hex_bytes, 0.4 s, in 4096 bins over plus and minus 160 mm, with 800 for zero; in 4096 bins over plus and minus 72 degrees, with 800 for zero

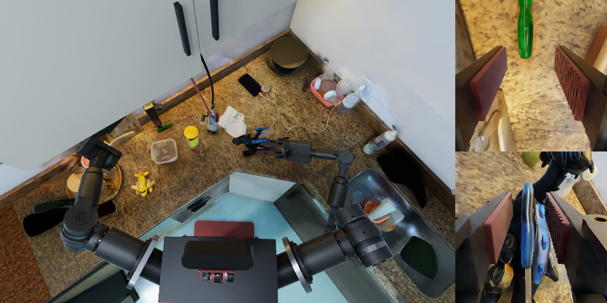R 180 1167 435, -88 39 26, -6 -64 77, 29. L -346 1183 574, 0 100 0, 48 0 -88, 43. Camera 1294, 0 94 33, 100 0 0

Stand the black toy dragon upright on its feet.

81880976A7F78057F37758008008008008008007C7
